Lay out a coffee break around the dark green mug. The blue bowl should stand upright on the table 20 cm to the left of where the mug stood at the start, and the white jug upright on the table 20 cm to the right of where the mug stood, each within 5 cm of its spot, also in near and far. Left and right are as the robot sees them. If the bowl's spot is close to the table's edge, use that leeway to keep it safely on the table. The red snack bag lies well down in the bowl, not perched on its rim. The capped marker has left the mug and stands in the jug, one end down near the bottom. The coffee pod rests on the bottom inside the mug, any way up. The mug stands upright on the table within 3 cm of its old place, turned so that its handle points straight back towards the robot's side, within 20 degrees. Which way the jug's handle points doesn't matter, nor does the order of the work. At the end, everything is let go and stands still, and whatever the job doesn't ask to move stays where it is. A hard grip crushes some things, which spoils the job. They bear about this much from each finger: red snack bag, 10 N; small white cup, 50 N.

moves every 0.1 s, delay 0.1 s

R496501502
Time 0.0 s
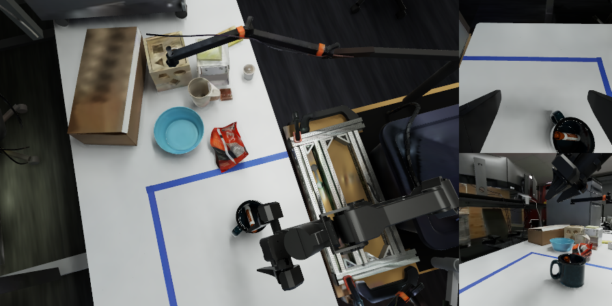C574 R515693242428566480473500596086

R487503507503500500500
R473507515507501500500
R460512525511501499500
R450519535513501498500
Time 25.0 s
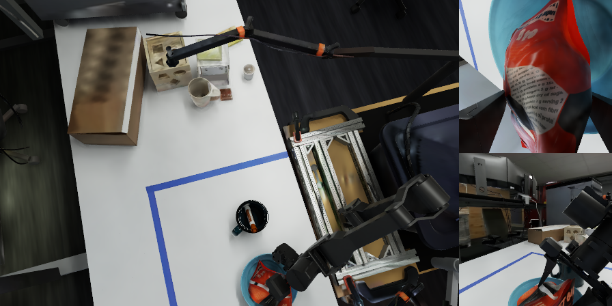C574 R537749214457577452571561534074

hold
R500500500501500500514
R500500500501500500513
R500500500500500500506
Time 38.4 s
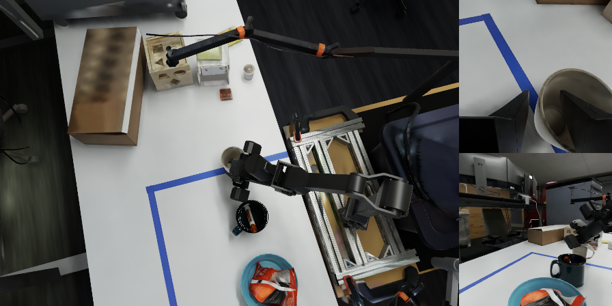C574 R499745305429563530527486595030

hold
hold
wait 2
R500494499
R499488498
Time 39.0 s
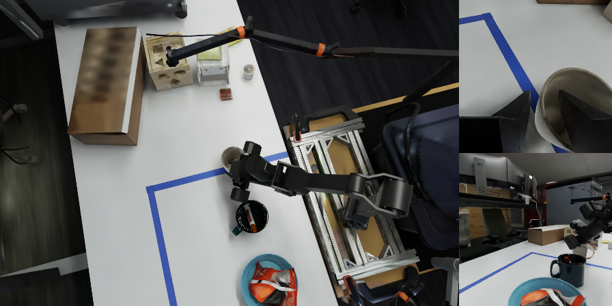C574 R499745305429564530527485595028

R499485498
R500490499
R500490499
R500488499
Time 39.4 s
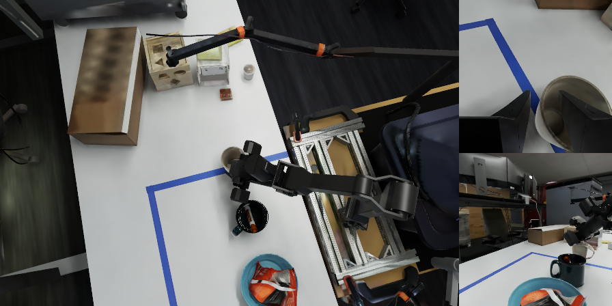C574 R499741304429564530526485595028

R499484499
R499487498
R500492499
R500497500
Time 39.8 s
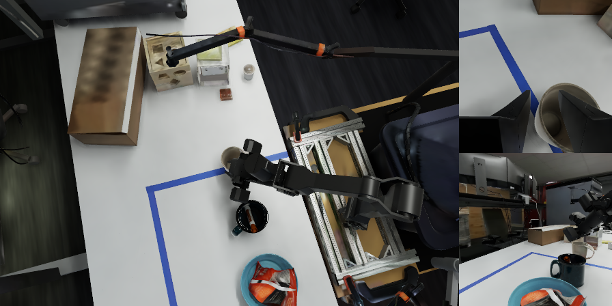C574 R499736304429564530526485595028

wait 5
R500501498501499499500
R501502492504495495500
R503504484507489490500
R506505477512483486500
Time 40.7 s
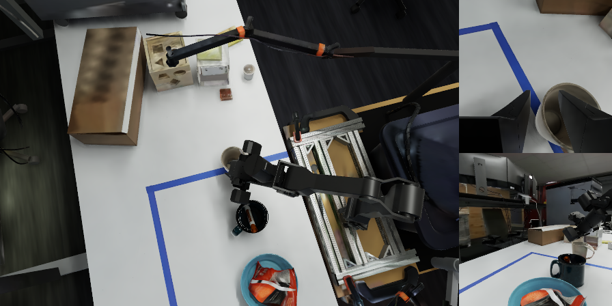C574 R499736302430566529521481596028

R509506472515479484500
R512506470516476483500
R514504470516474482500
R515504470516474482500
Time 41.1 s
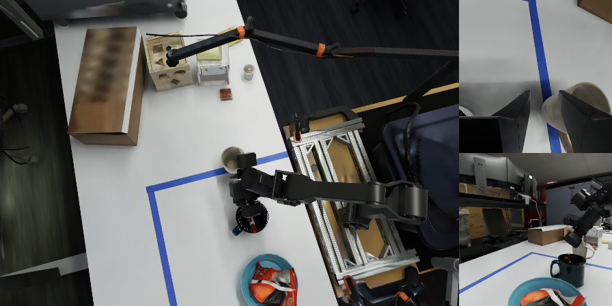C574 R503738291438576522485462591028

R516503474515475484500
R515502478513478486500
R512501484510482490500
R508500490506489494500
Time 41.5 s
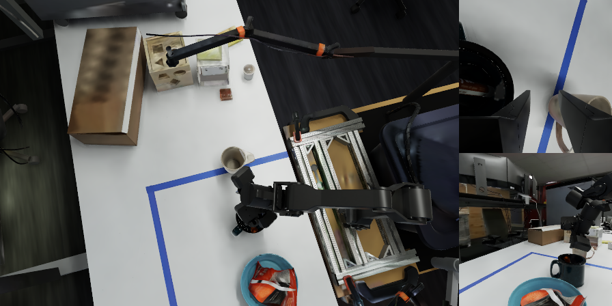C574 R509739281448584517448453571028

R504500497502496498500
hold
hold
hold
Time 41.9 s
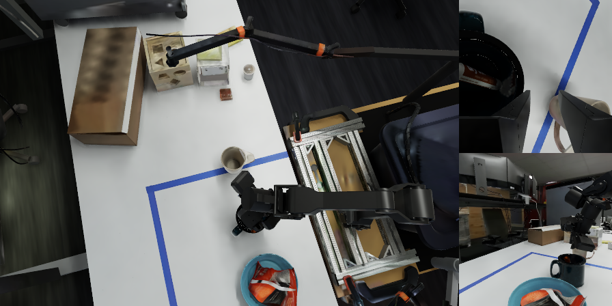C574 R511739279450585517442453566028

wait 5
R500501497502497498500
R503504488505490492500
R506506479509481485500
R510507472513473480500
R513506469515468477500
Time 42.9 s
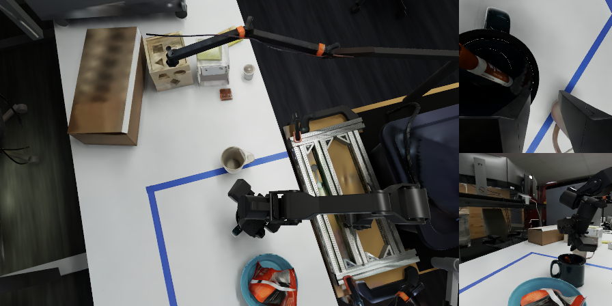C574 R512740274459590515425457550028

R516504470515466476500
R517502474513468479500
R514500479510474483500
R509500487506484489500
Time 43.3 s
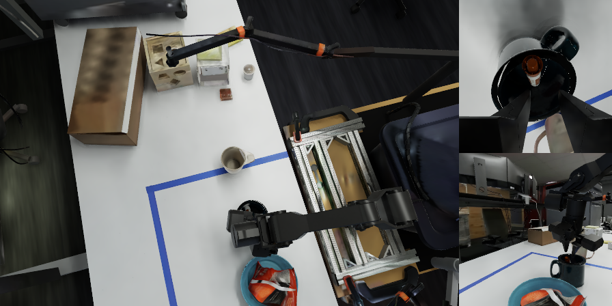C574 R519741262480596518402479504028

R503499495503493495500
hold
hold
hold
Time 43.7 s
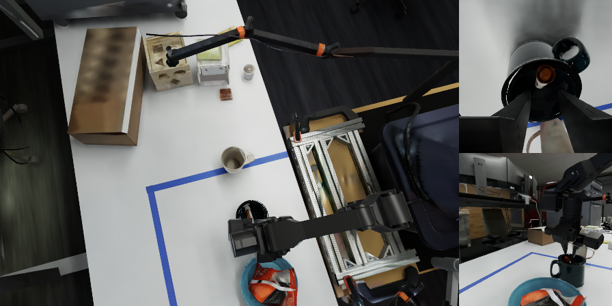C574 R520741260485597520401486493028

hold
R500506501
R499512503499500500500
R499515504
R499515503498501500500
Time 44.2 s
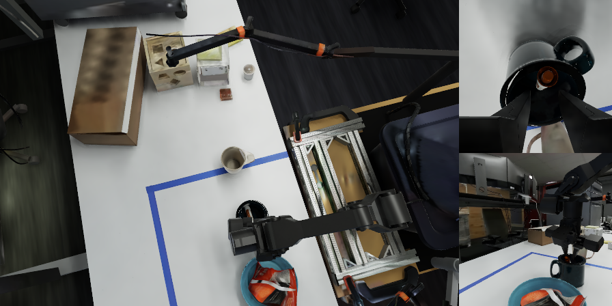C574 R520744261485597520401486494028

R499510501
R498510501
R498512502
R498515503
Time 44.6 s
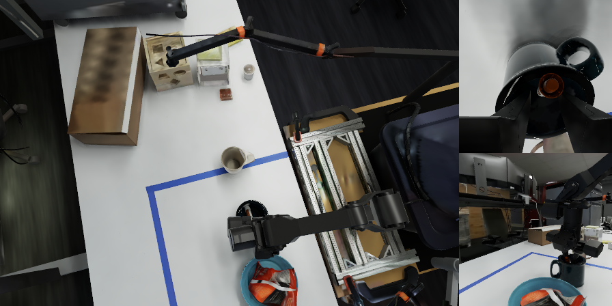C574 R520749262485597519401486495028

R498510502
R499506501
R499506500
R499504500500499500495
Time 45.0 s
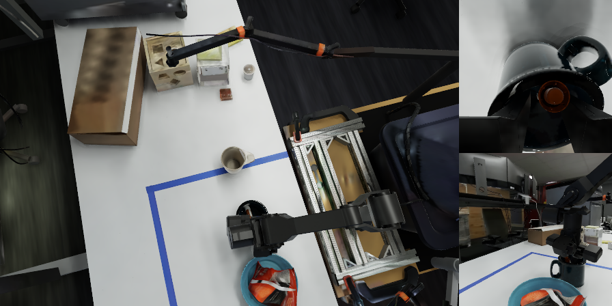C574 R519752263485597519401486495028

R501502501500500500495
R501501500500500500490
R500500500500500500490
R499499499500500500491
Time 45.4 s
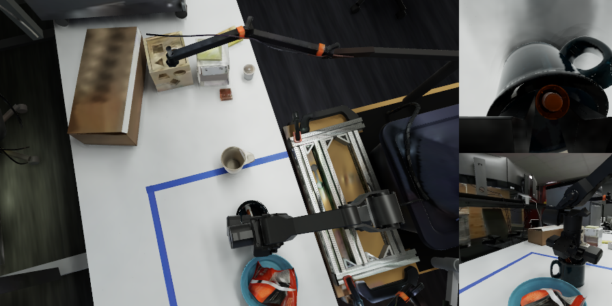C574 R519753263485597519401486494017

R499500499500500500493
R499500500500500500493
R500500501500500500495
R500500500500500500505
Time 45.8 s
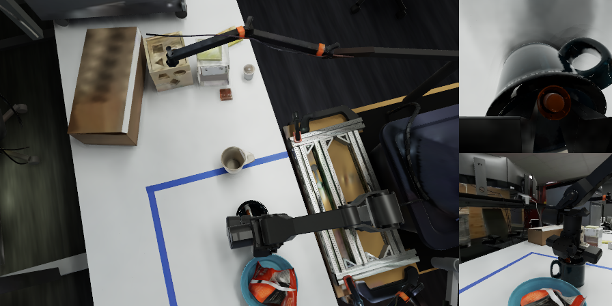C574 R519753263485597519401486494013

R501495498
R501489495
R501486494
R502486494
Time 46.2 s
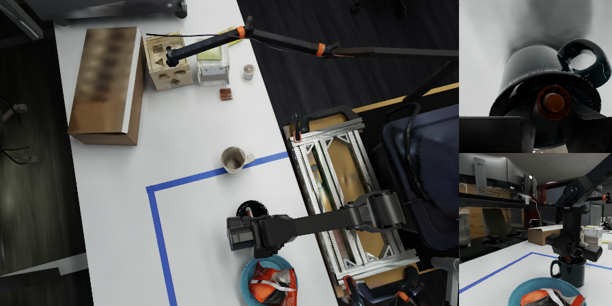C574 R519751262486597519401486494013

R501485497
R501485500
R500484500
R500484500
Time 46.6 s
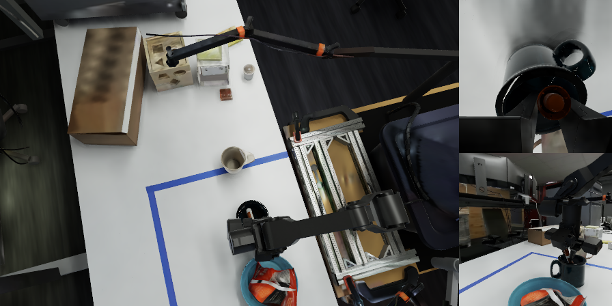C574 R519745261485597519401486494013

R500484500
R500485500
R501485500
R501490499
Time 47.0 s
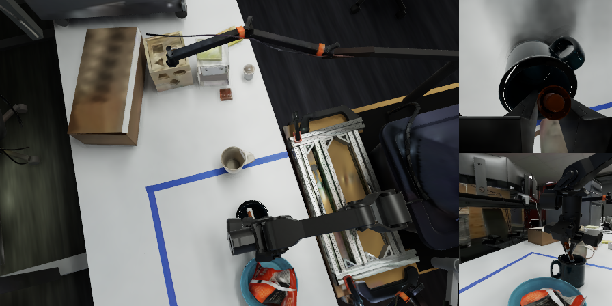C574 R519739260486597519401486494013

R500489500
R500487500
R500485500
R500485500
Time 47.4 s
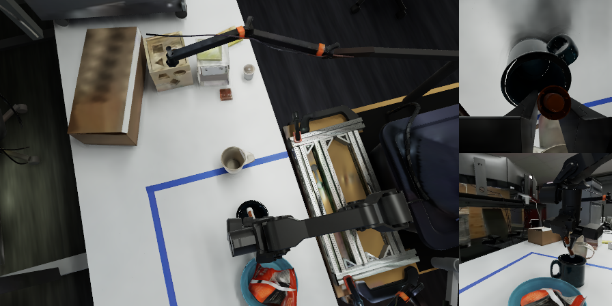C574 R519734260486597519401486494013

R501485500
R501484500
R500484500
R500490500
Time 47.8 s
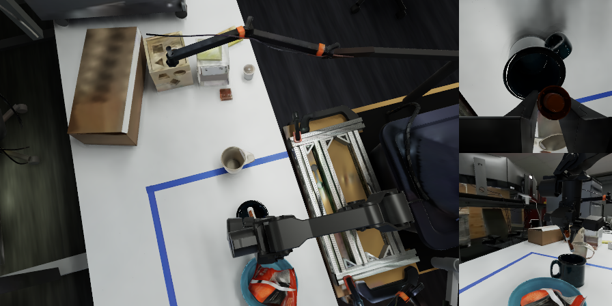C574 R519728260485597519401486494013

R500496500
hold
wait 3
R499500502499502500500
R495499506497508501500
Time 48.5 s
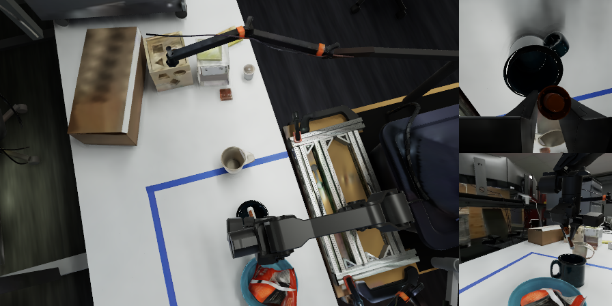C574 R519726260485597519401486495013

R490498513494516503500
R484497521492524505500
R481496528490531506500
R479495534489536507500
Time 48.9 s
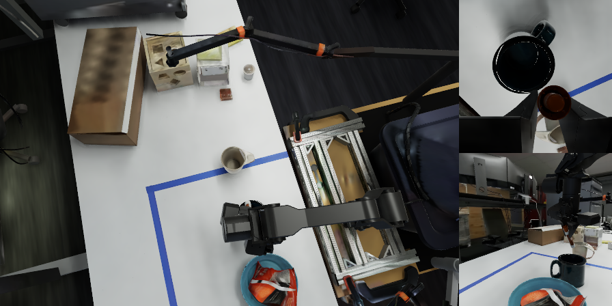C574 R515725266485598515404482521013

R478494540487540508500
R479493546486542508500
R482493550486543508500
R485494552486542509500
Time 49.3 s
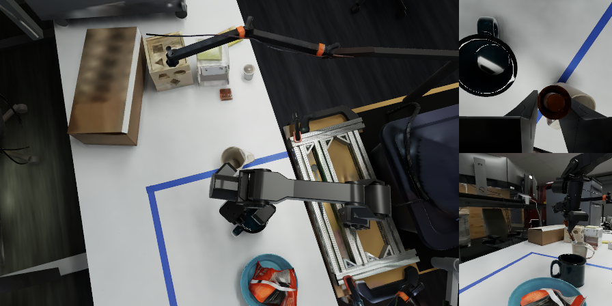C574 R506723283481598508433481572013

R488494552486540509500
R491494550487537508500
R495494546489533507500
R497495539491527506500
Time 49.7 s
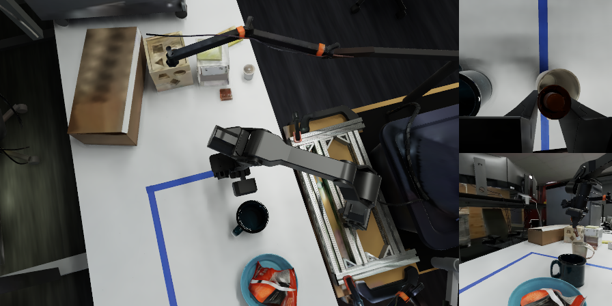C574 R502721303474596504484491598013

R499496529493520505500
R500498517496512503500
R500500507498505501500
hold
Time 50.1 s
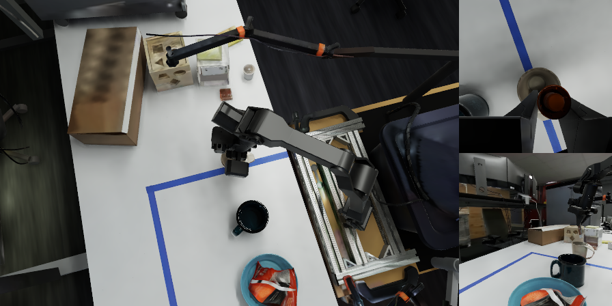C574 R501720314470595504510499600013

hold
hold
hold
R499506500
R496523501
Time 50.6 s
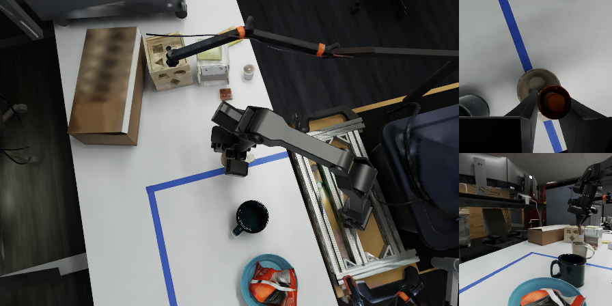C574 R501720314470595504510499600013

R494545503
R496560502
R500563499
R504553497
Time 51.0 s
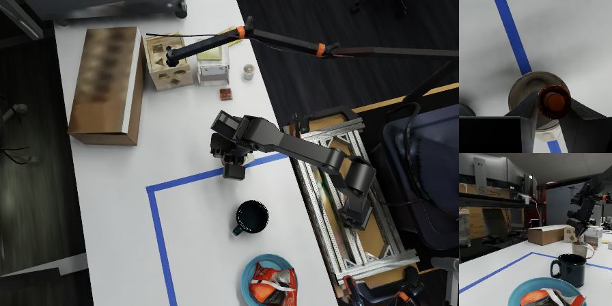C574 R500739314470595504510499600013

R504536497
R502515498
R501503500
hold
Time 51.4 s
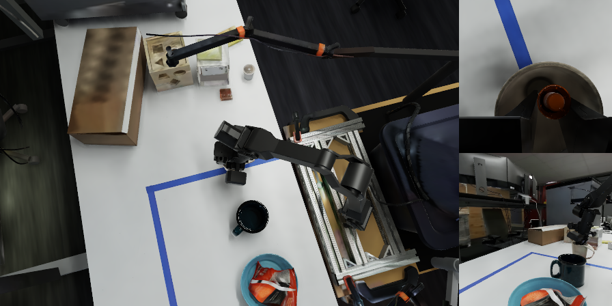C574 R501751313470595503509499600013

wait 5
R499499500500500500514
R499500500500500500513
R500499500500500500508
hold
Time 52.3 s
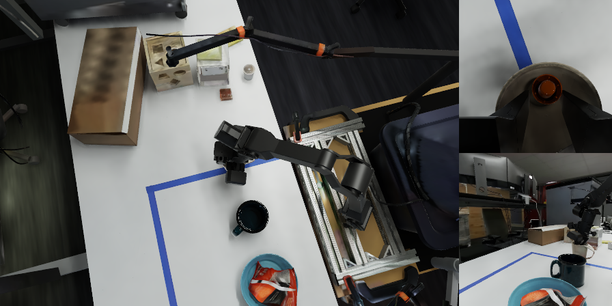C574 R501750313470595504509499600026

hold
hold
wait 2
R501494500
R504489500
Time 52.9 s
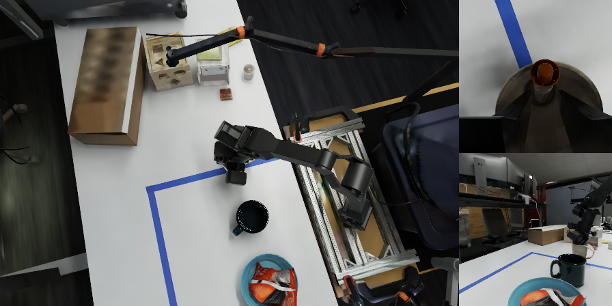C574 R501750313470595503509499600026

R505485500
R505486499
R505486499
R505486500
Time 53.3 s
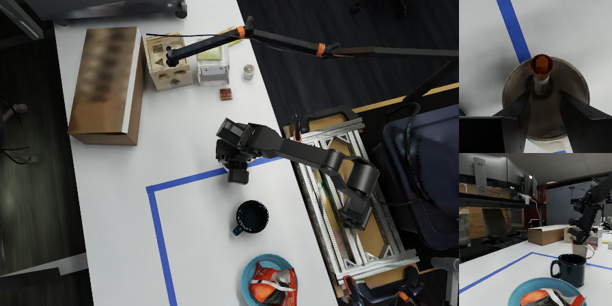C574 R503745313470595504510499600026

R504487499
R505488499500499500540
R505487499500499500540
R503491499500500500526
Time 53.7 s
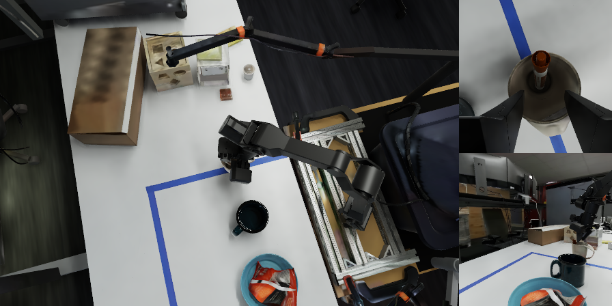C574 R505739313470595504509499600051

R501497500500500500505
hold
hold
hold
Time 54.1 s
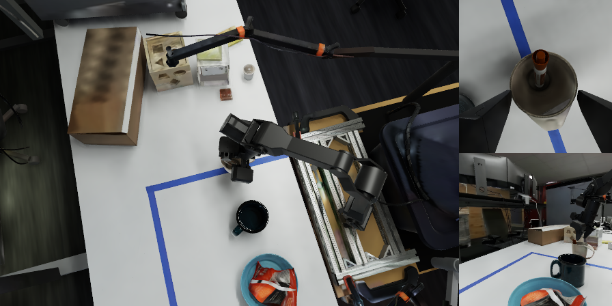C574 R505738313470595504509499600065

R501499526504512503500
R508492574511533510500
R514488588512539512500
R511493550507522507500
R502498511502505502500
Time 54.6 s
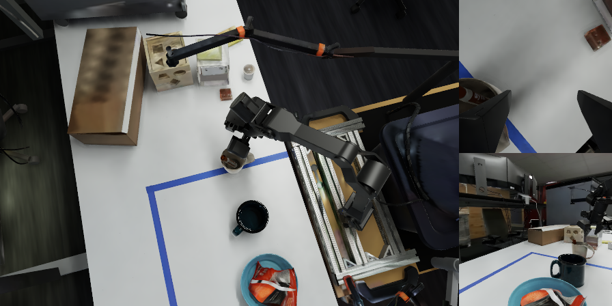C574 R509735337466590528545490588065

hold
hold
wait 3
R499502504501501501500
R498505516502505503500
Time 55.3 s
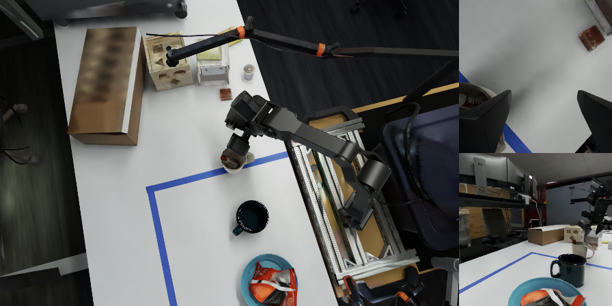C574 R509735338465589529546489588065

R497510534504511505500
R497514549506517507500
R500517560508521510500
R504518566510524512500
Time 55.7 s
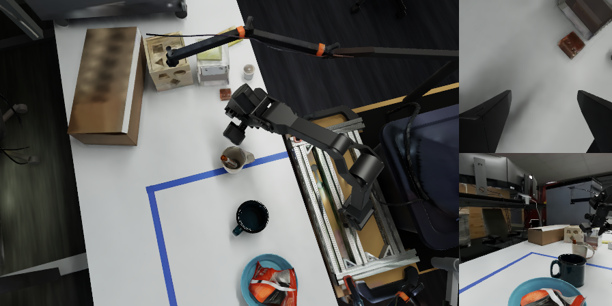C574 R507740352465584540561488578065

R511521569510525512500
R517521568510525513500
R521518563510524513500
R524516555510522513500
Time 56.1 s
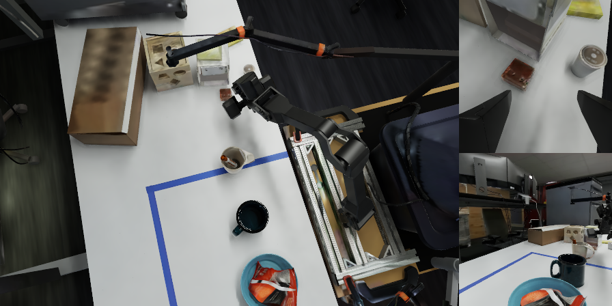C574 R512749379470571563586491551065

R524513544509518511500
R520509532507514509500
R513507519504508505500
R505503508501503502500
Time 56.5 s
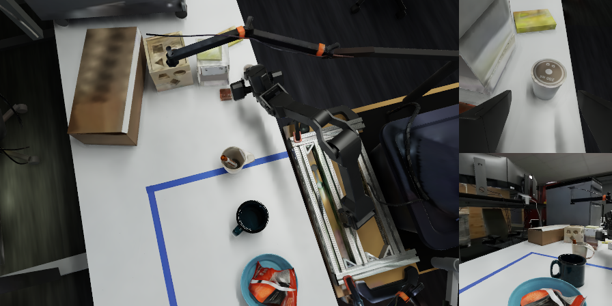C574 R521754395477560577596499529066

hold
hold
hold
hold
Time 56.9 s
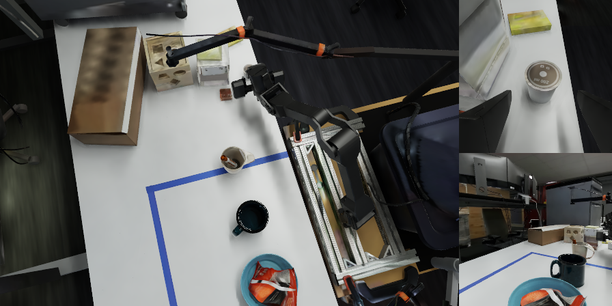C574 R521755396478559578596500527066

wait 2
R499504504
R497506509
R496508511
R497508512
R496508511
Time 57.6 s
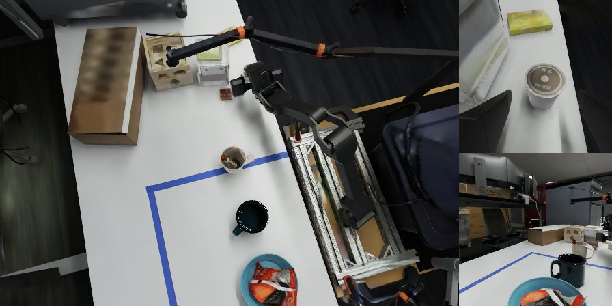C574 R520757399478559578596500527066

R497507511
R497507509
R497506509
R498504505
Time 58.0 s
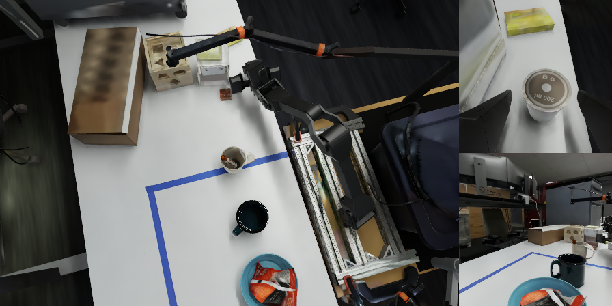C574 R519760403478559578596500527066

R499502503501500500495
R499503503500500500495
R499502503500500500492
R499500501500500500492
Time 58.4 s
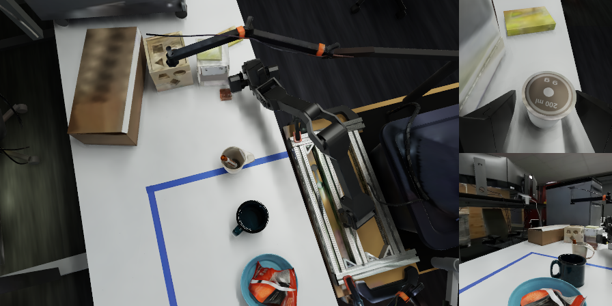C574 R518761405478559578596500527058

R500500500500500500492
R500500500500500500492
R500500500500500500492
R500500500500500500492
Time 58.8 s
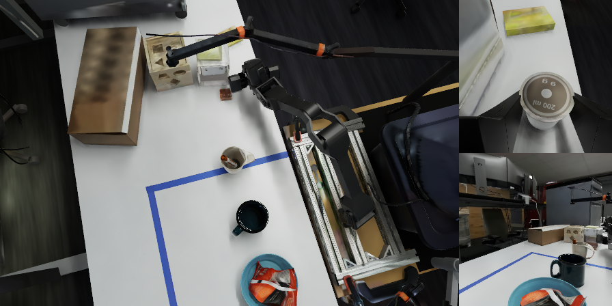C574 R519761405478559578596500527040

R500500500500500500492
R500500500500500500492
R500500500500500500492
R500500500500500500495
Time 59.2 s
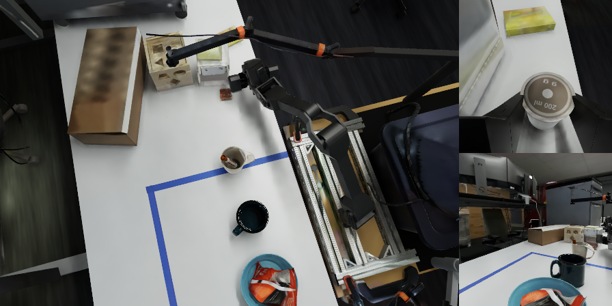C574 R518761405478559578596500527036

R500500500500500500495
R501494498500500500506
R501489496
R501486495
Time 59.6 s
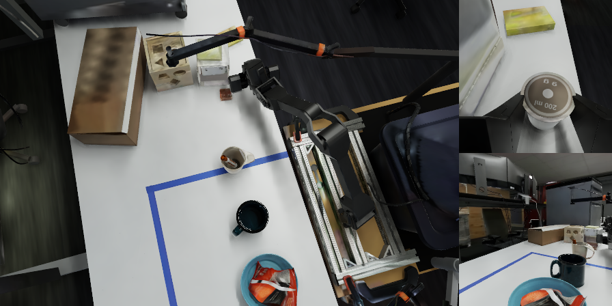C574 R519760405478559578596500527036

R501484496
R502486495
R502491497
R501496499
